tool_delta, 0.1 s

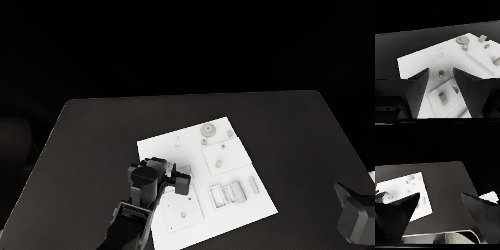R 303 323 69, 2 65 76, 100 2 -5, 86. L -89 546 200, 18 55 82, 98 0 -22, 49. Camera 605, -3 84 55, 100 3 0

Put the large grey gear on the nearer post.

R500500500500500500501 L502500499500500500499
